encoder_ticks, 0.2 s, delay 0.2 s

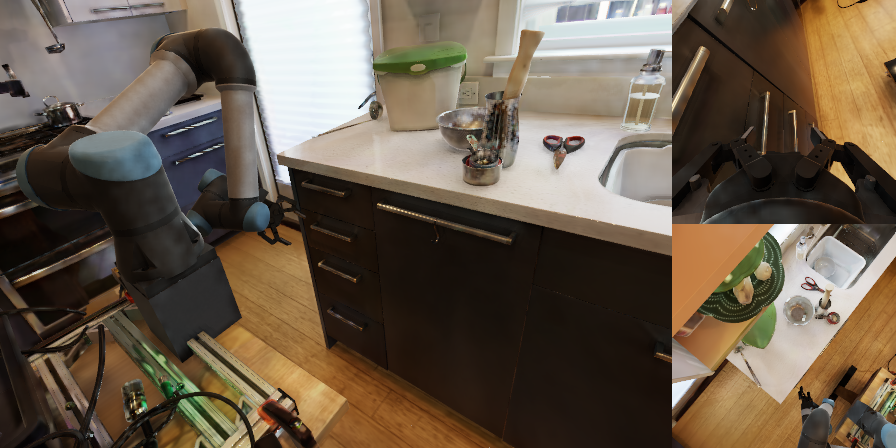R joints -158 -19 129 -218 -136 117, 401 115 -183, 47 -59 -65, -81 0 -59, 85. Camera -165 -643 369, 60 62 -51, 65 -74 -13
253,1833,3517,-436,496,3374,85

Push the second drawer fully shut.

done
